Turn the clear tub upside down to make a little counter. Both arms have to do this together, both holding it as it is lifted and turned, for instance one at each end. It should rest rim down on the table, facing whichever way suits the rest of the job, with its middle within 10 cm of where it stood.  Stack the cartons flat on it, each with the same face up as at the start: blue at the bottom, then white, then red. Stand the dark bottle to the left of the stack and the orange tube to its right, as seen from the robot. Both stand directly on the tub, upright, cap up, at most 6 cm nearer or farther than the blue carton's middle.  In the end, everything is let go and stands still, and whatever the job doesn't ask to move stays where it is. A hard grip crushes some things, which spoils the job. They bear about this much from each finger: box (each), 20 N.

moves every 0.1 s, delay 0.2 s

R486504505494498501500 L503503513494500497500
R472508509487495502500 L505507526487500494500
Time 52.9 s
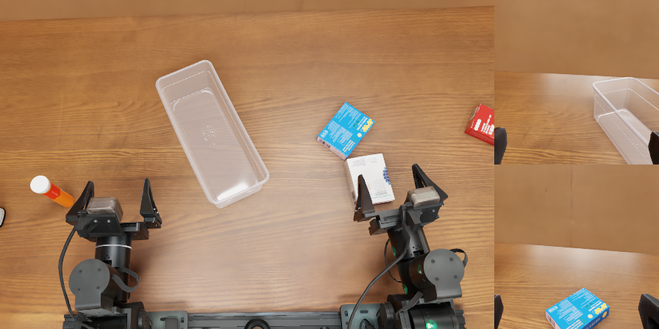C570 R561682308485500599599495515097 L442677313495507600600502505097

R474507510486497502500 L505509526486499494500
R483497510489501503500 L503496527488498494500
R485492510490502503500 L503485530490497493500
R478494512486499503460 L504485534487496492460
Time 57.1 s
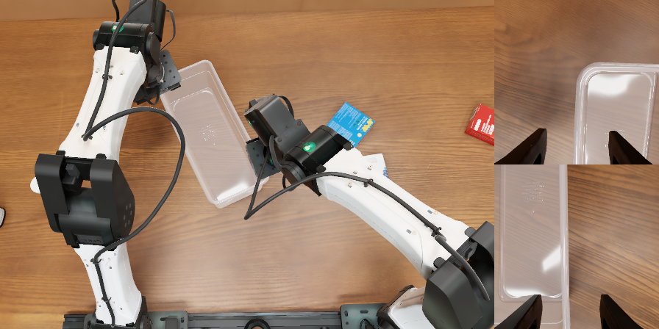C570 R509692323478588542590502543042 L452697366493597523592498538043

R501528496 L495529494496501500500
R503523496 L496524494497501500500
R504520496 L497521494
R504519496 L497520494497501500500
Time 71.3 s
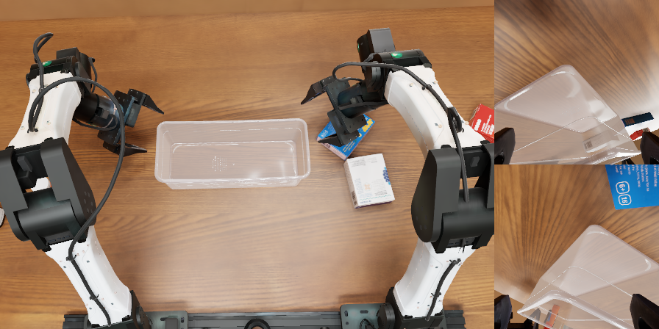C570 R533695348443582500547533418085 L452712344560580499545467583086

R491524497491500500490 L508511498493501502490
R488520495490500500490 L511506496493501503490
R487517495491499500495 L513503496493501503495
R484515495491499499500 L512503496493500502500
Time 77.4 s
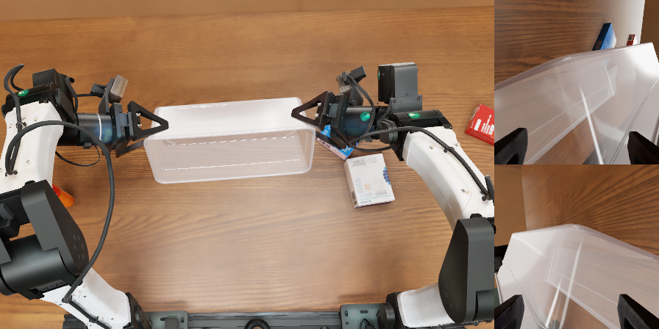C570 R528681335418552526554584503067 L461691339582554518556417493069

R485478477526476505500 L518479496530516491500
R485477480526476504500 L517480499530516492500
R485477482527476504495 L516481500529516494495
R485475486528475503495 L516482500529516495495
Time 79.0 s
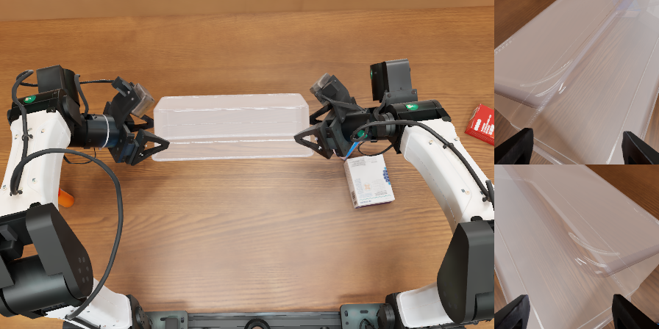C570 R533688332430566526551522583059 L462690341568568526550481416059

R486503486523488490500 L522502488522509509500
R486508486522489489500 L521507488521509509500
R487518485521491489500 L522517487518508509500
R487525486520492489500 L522526487517508508500
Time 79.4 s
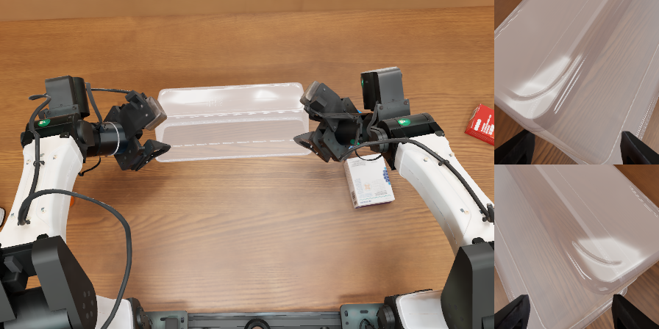C570 R534692333440571538549494587059 L461693342555573540549510414059

R487521485515492492500 L522522485513508505500
R487519485510492495500 L522521484508508501500
R486516487509492498500 L522516488508508498500
R486517487507492499500 L522515488507509497500
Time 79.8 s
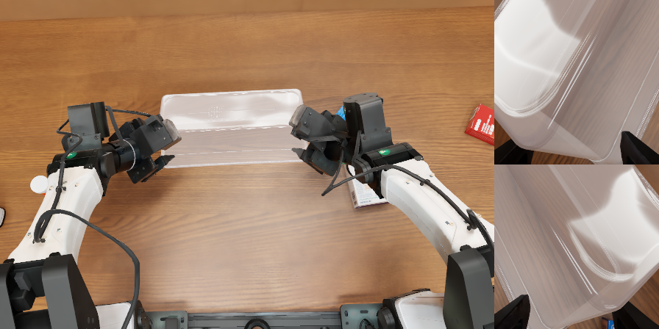C570 R534702332450572548547475585059 L461702341544575549547527416059

R486519486504492500500 L523514487505509496500
R486517487502492500500 L523512488504509495500
R486514486502491501500 L523511488503509495500
R486510487502491501500 L523509487502509494500
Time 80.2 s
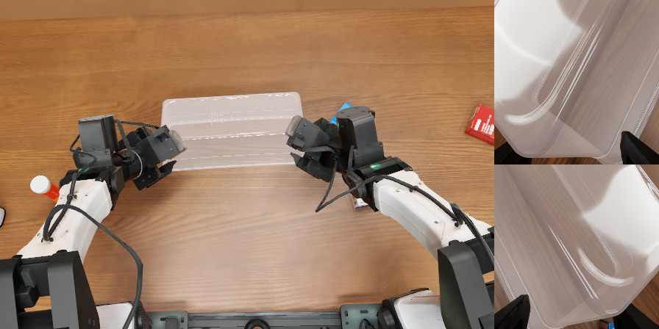C570 R534709333454570554546467582059 L461709341539574555546536419059

R486508487502491502500 L522507488502509494500
R485507487501491502500 L522509487501509494500
R485508486501491502500 L522510487501509494500
R484508486501491502500 L521510487501509494500
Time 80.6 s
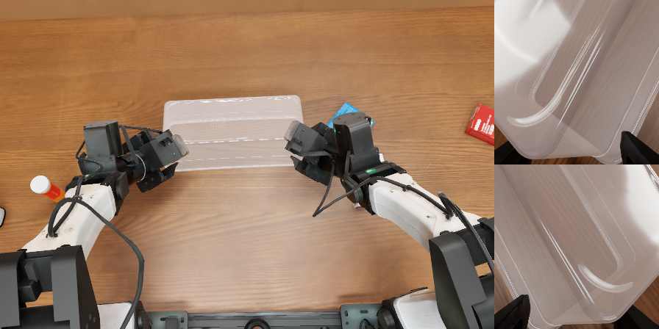C570 R535712333455570555546465582059 L461711342538573556546538420059

R484506486501491502500 L521508487500509494500
R484503487501491503500 L521504487500509494500
R485500487501491504500 L522501487501509493500
R485499487501491504500 L522500488501509493500
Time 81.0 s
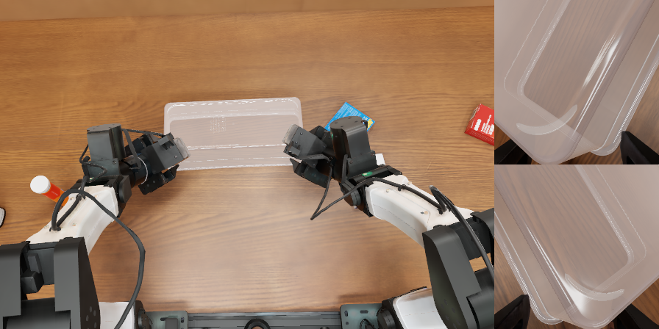C570 R535715332456571556546464581059 L461714341538573556546538420059

R485498487501491504500 L522500487501509493500
R485498487501491503500 L522500487500509493500
R484498487500491504500 L521500487500509493500
R484498487500491504500 L521500487500509493500
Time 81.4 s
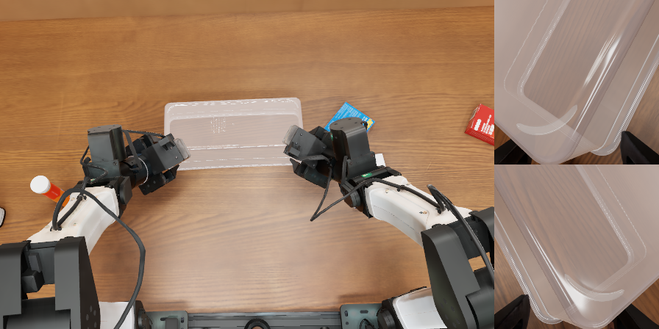C570 R535715332457570556546463581059 L461714341538573557546539420059

R485498487500491504500 L521500487499509493500
R484498487500491504500 L521500487499509493500
R493499494500491504516 L510500494499509493516
R501500500500491504516 L499500500499509493516
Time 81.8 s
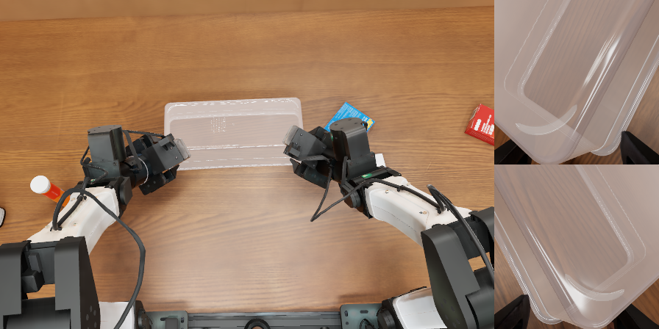C570 R535715332456570557546463581059 L461714341538573558546540420059

R510499501500492503508 L490498502500508494508
R516497502500494503500 L483493504503506496500
R517491503501497501500 L484485504505504498500
R515485505 L487480506506503499500
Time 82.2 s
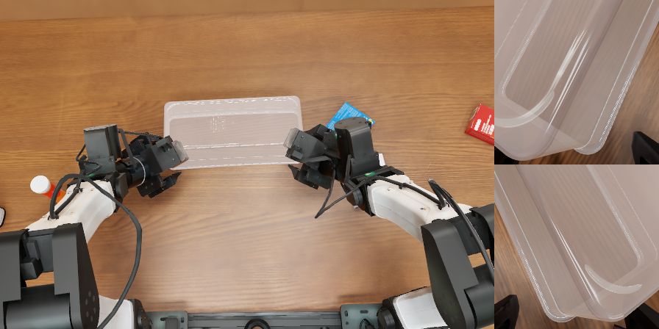C570 R535716332451569552540465585074 L461717340545573551543533416074

R510473506503500500500 L492471506506502500500
R508461508505501501500 L493462507506501500500
R507451511505504502500 L492451509508500501500
R507449511503507502500 L492447511509498501500
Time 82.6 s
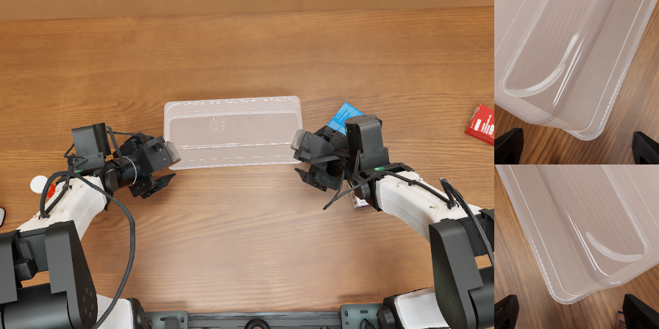C570 R538715330449572547537469587075 L459715338548574548541530414074

R509455511499512502500 L489444509507491500500
R511460512496517502500 L487443506505485499500
R512471512497517501500 L487454505504485499500
R517475515495520501500 L483459503502482499500
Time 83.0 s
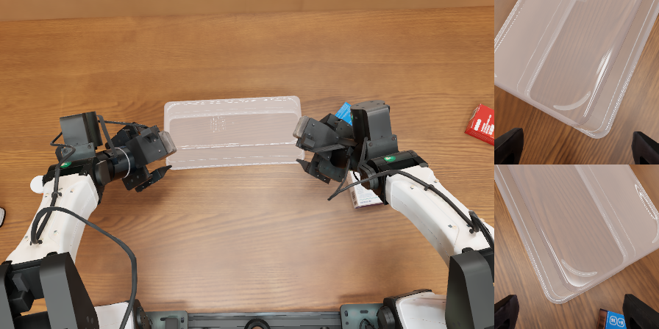C570 R538702331450573547542473587075 L458700339546572551545531416074

R520478515493523501500 L479464498500480498500
R521480517493523501500 L479469499501482499500
R521485517494523501500 L481474502504486500500
R523492517492524501522 L476480497502484499495
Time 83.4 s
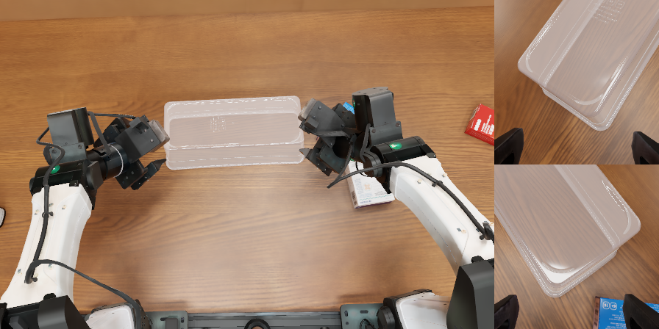C570 R539697332455576547554481582075 L456692338541573555555529422074

R526496517489527501522 L471480492501481498495
R528497518489529500510 L468480488501478498495
R530495520490530500500 L468484486501478498495
R530495520491530500500 L468490484500478497495
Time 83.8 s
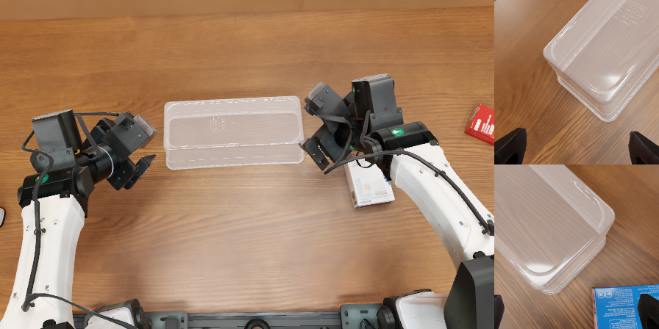C570 R540693335463581546570492571096 L449686337533572562568527432069

R531497519491530500500 L468497482498477497495
R531497518492531499500 L469500481498477496495
R531497517492531499500 L469500480498477496500
R531497517493532498500 L469500480498477496500
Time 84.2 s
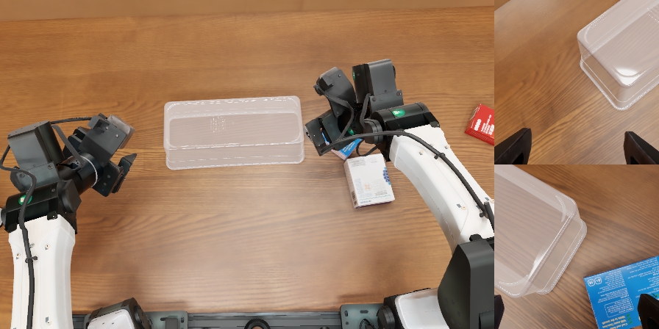C570 R542692338472585544583499555096 L440683333523571567580525445062

R532497518493532498500 L470501480499477496500
R532498518494532498500 L470502480499477496500
R533498518495532498500 L470503479499477495500
R533498516495532497500 L470503479500477495500
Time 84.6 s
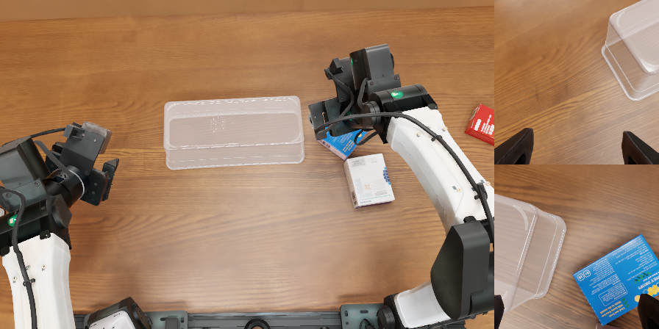C570 R545692343483590540595505530096 L430683327511571570592520465061

R533499516495532496500 L470503479500477496500
R533499516496533496500 L470503478500477496500
R534501517497533496500 L470503478500477496500
R535502516498533495500 L469505477501477495500
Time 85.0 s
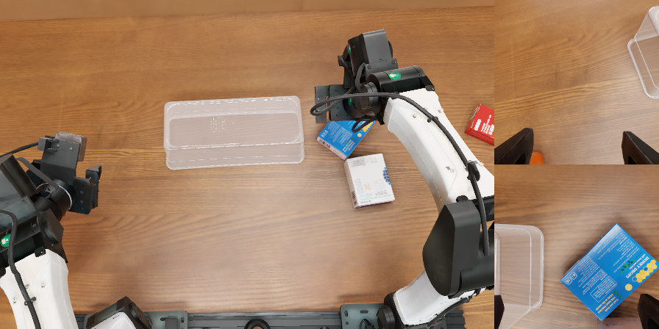C570 R547692347492593536600506507096 L422683322501570571597516483061

R536504516498533494500 L468506476501478495500
R534508513499533494500 L469508476501479496500
R532511512499533494500 L471508478502480497500
R528507508500525494500 L480506484502486498500
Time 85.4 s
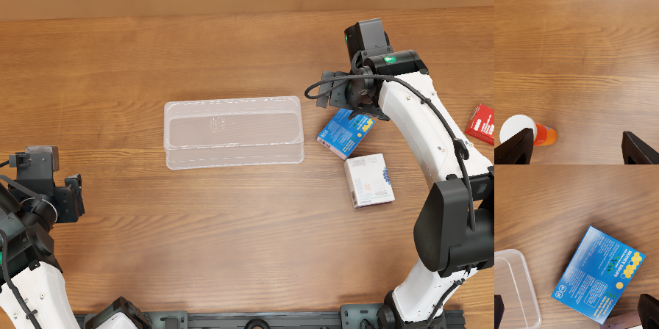C570 R550694353504595531597503477096 L411684315488571570599510508061

R525509506501525494500 L482506486502488499500
R523510505502524493500 L483507487502489499500
R522510505502522493500 L484507488502490499500
R520510505502518494500 L489506490502492500500
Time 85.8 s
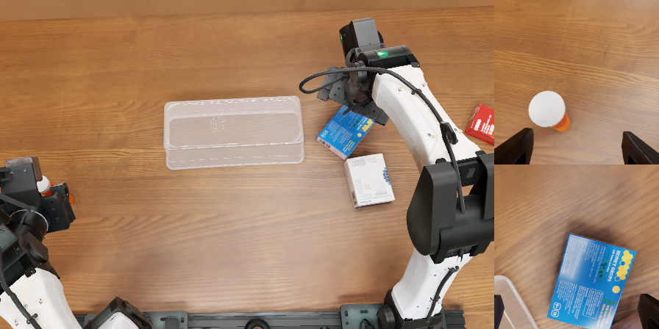C570 R552699355511596527591501459096 L406686311482571568598507519061

R518507506503514494500 L492505493502494500500
R516506505503511494500 L494504493501495500500
R515507503502509494500 L494503494501495501500
R514508502501508494500 L494504494501495501500
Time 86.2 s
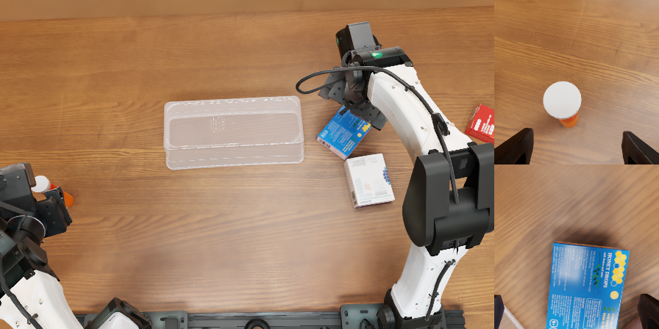C570 R554703357517595525584499446096 L403689309479571568597505525061

R514510500500508494500 L494505494501495501500
R514511500500508495500 L494504493501495501500
R514507500501507495500 L494503493501495502500
R514504499501505495500 L493502494501496502500
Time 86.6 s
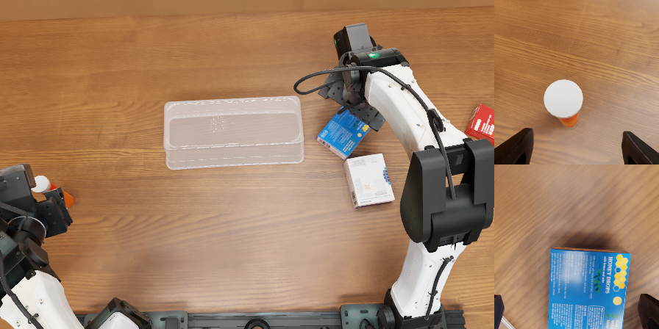C570 R554705358518595524582499442096 L403690309479571568597504526061

R514503498500504494500 L494500494501496502500
R514504497500504494500 L494500494501496502500
R514503497500504494500 L494500494501496502500
R514504497499504494500 L495500495500497502500
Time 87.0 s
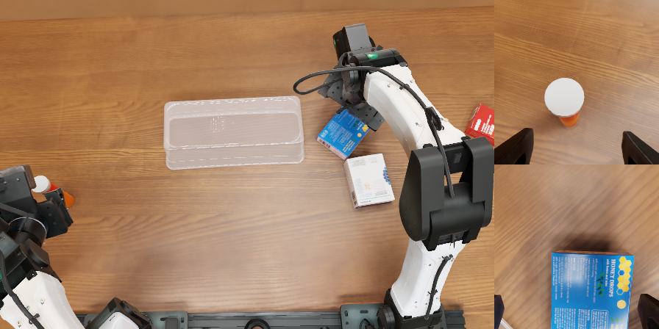C570 R554706358518595525581500441096 L403690308478570568596504527061

R512502498500503495500 L497501497
R509502498500502497500 L498501498
R506502498
R503500500
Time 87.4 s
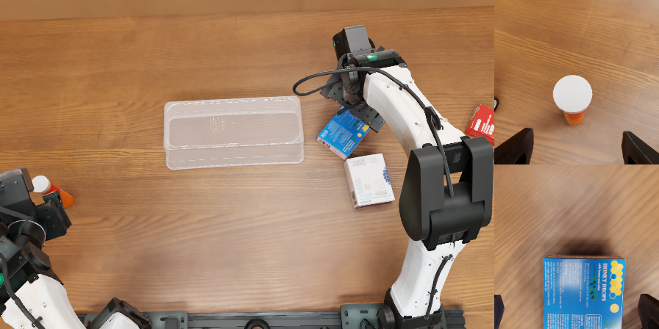C570 R556707358522594524580497440096 L402690307476570567596505529061

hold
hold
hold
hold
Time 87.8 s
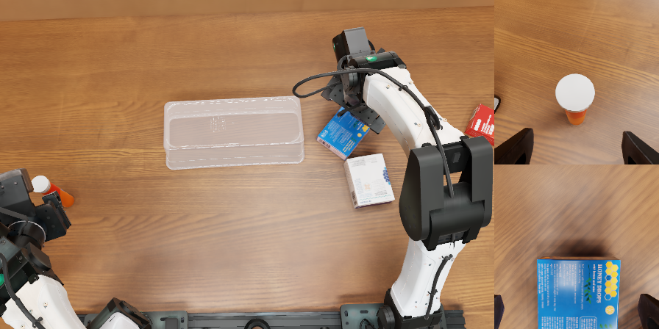C570 R556707358524594524579495439096 L402690307475570567595506530061

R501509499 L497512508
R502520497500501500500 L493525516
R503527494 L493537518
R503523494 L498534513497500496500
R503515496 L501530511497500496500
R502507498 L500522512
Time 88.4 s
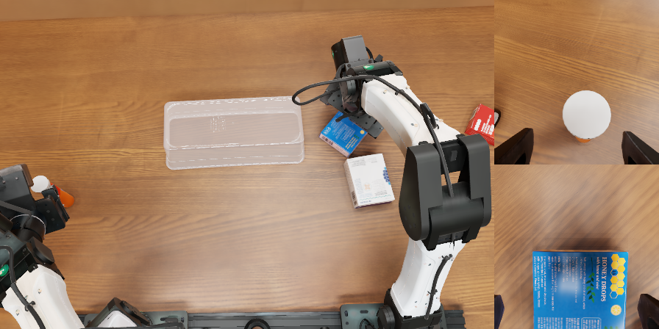C570 R556714357524594525579496439096 L398698312473568568595507530061

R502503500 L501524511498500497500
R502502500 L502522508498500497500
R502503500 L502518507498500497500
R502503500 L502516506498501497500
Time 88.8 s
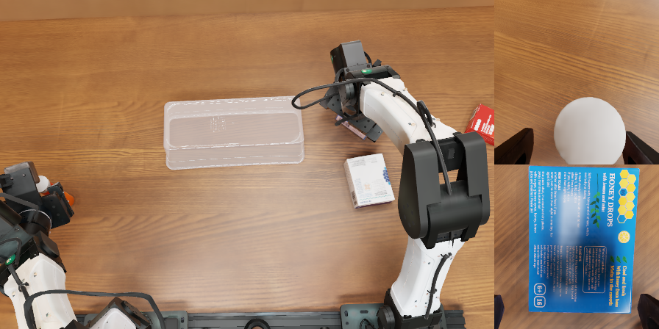C570 R557715356524594524579496439096 L396703315473568568595507531061

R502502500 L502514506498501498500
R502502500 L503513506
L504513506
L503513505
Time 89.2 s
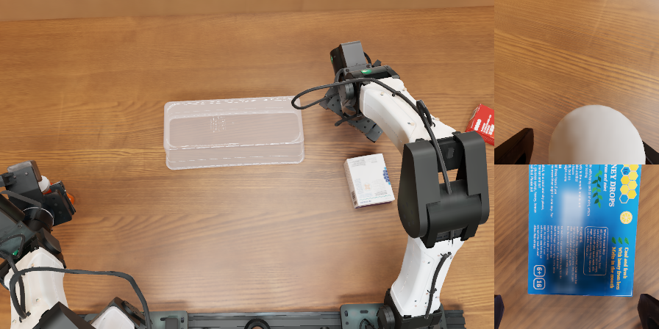C570 R557715356524594524579495439096 L395707317473568568595507531061

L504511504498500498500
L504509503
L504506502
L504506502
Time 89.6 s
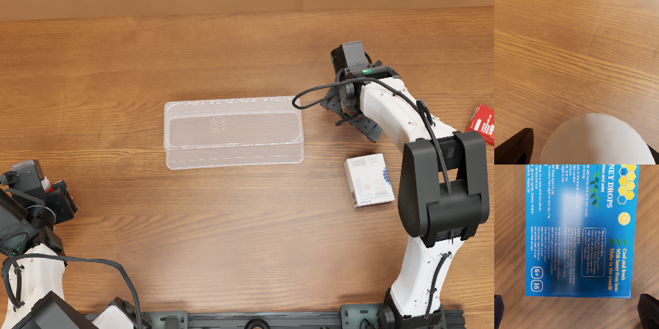C570 R557715356524594524579495439096 L395709318473568568595507531061

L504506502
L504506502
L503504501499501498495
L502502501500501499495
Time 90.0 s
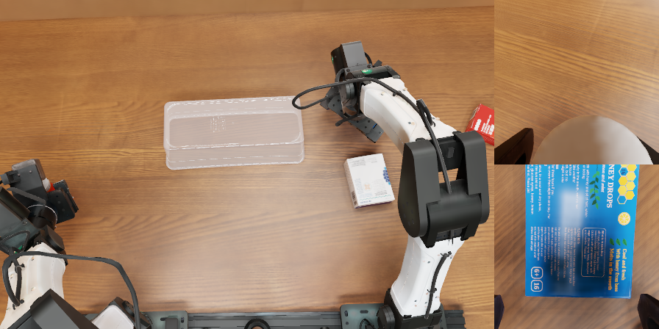C570 R557716356524594524579495439096 L396710318473569567595507531061

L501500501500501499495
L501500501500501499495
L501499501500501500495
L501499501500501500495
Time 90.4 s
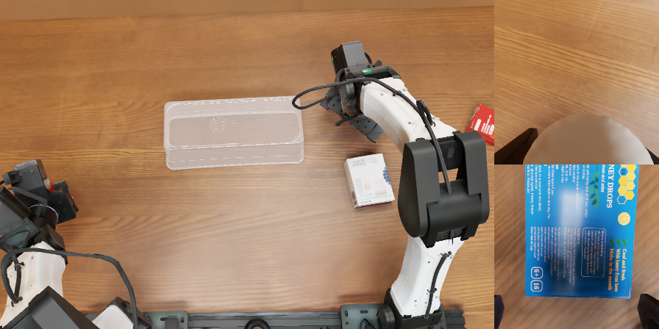C570 R557716356524594524579495439096 L396711318474570567595506531054

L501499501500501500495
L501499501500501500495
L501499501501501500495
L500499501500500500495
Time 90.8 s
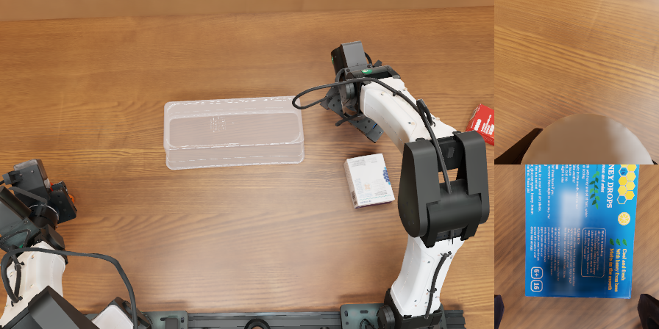C570 R557716356524594524579495439096 L396711318474570567595506531046

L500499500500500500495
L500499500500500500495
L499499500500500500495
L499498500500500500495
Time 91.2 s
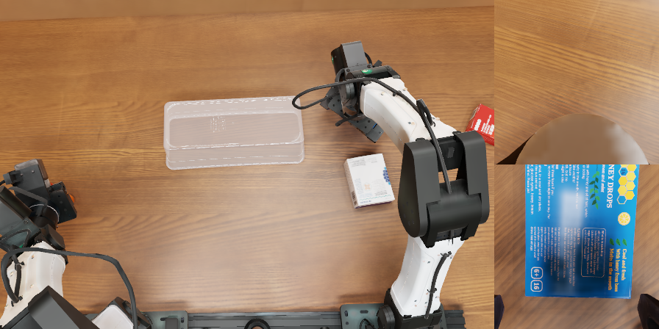C570 R557716356524594524579495439096 L397711318475570567595506530040

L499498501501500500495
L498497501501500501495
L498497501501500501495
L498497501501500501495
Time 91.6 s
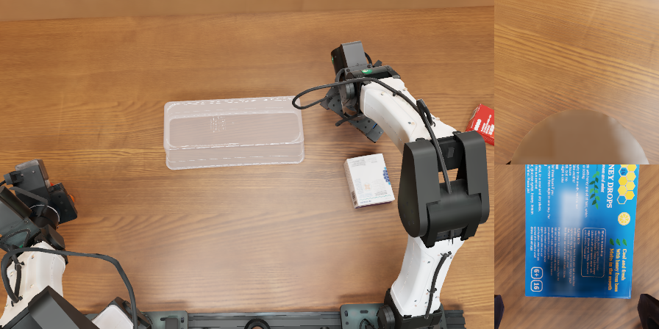C570 R557716356524594524579495439096 L397711318475570567595505530032

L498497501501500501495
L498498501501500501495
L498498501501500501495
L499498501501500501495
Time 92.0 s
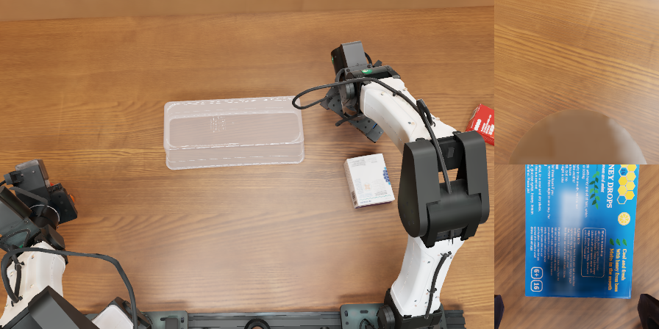C570 R557716356524594524579495439096 L397711318475570567595505530028

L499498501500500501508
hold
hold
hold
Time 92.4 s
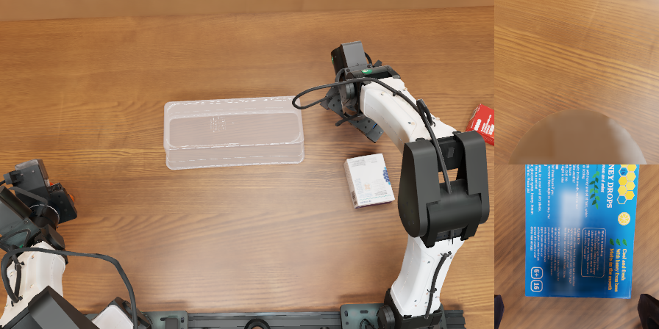C570 R557716356524594524579495439096 L397711318475570567595505530028

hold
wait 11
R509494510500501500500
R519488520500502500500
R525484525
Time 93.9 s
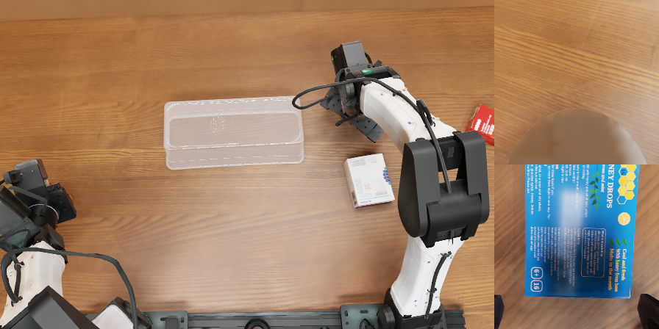C570 R558715357524594524579496438096 L396711318475570567595506530028

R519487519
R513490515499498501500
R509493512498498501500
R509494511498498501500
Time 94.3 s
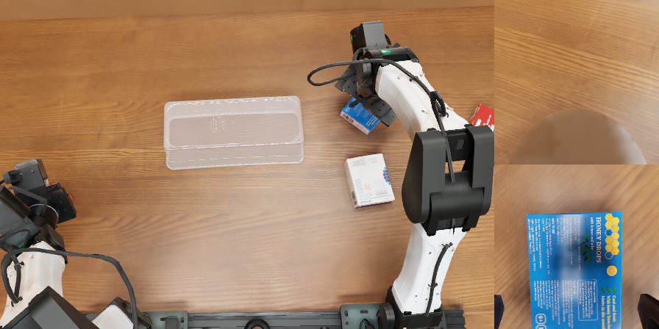C570 R566711365526594524576496435096 L396710318474570567595506530028

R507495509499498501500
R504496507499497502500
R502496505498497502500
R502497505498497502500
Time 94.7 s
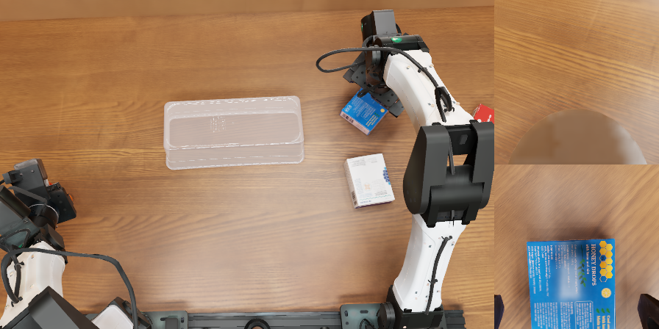C570 R569709369527593524575496434096 L396710318474570567595506530028

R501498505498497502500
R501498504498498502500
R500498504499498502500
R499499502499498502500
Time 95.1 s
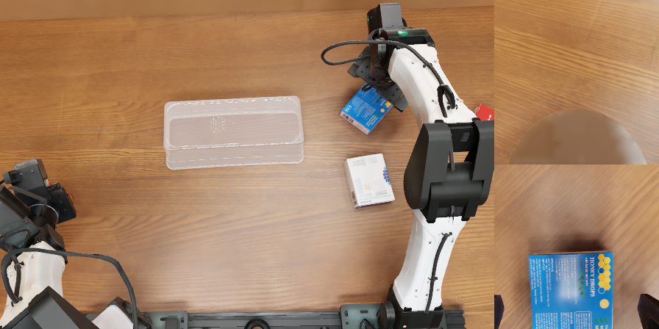C570 R572707371527593523575495434096 L396710318474570567595506530028

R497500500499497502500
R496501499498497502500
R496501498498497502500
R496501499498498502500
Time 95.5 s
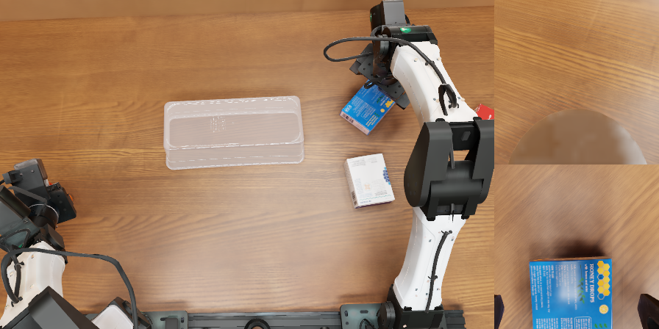C570 R573707372527593524575495434096 L396710318474570567595506530028

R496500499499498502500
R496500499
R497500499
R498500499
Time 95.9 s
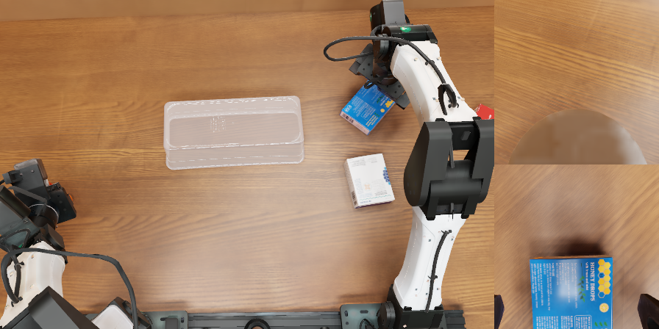C570 R572707372526594523576495435096 L396710318474570567595506530028

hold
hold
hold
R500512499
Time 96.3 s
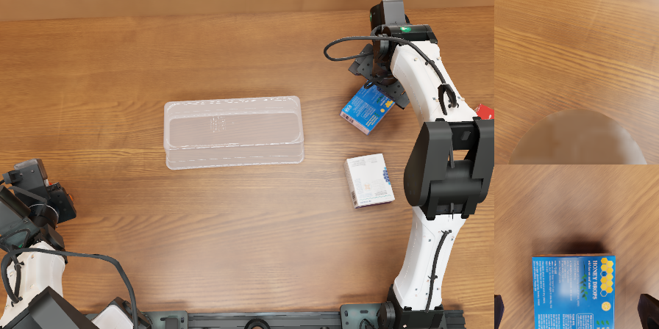C570 R572707372525594523576496436096 L396710318474570567595506530028

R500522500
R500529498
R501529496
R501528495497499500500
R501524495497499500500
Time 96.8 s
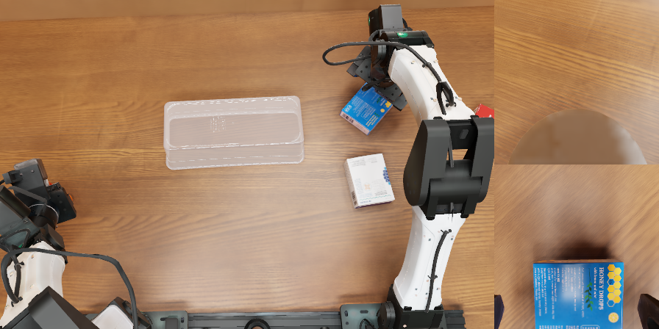C570 R572711373525594525576498435096 L396710318474570567595506530028

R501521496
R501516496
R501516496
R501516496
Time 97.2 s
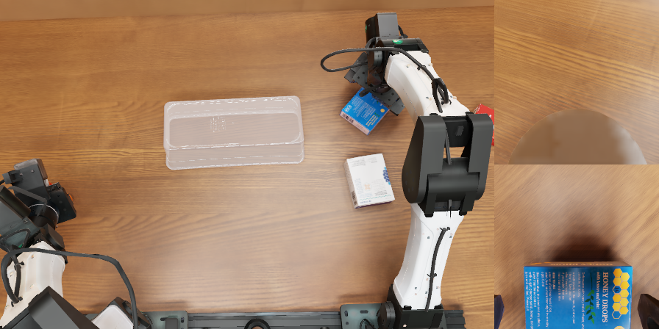C570 R571716373524594525577497436096 L396710318474570567595506530028

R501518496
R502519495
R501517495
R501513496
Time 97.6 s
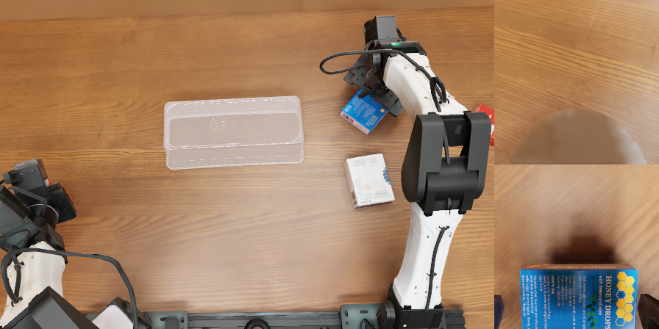C570 R571719373524594525577497436096 L396710318474570567595506530028

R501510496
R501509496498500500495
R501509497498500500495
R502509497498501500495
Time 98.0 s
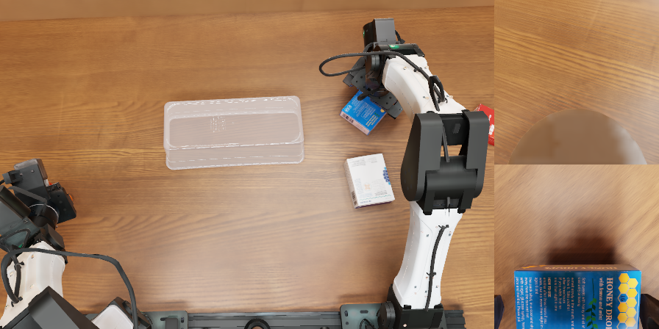C570 R571720373524594524577497436095 L396710318474570567595506530028

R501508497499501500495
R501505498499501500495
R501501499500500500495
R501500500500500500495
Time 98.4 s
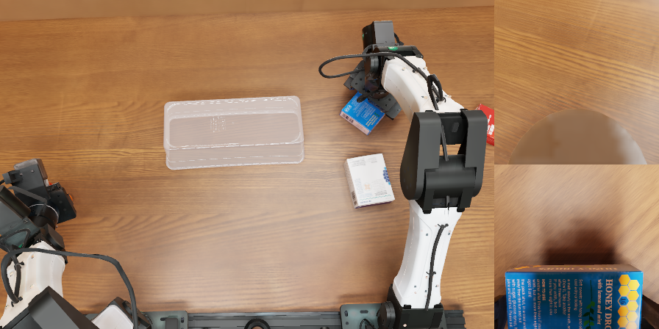C570 R572722372524594523577496436086 L396710318474570567595506530028

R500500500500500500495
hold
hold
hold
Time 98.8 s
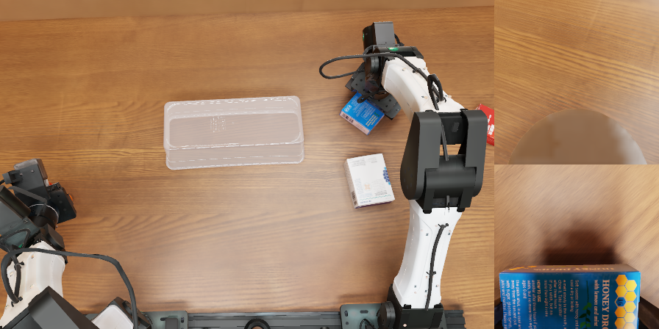C570 R572722372524594523577496436081 L396710318474570567595506530028

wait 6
R500490500500500500495
R500480500500500500495
R499465501501498500495
R497451504503497500500
R493430508505493500500
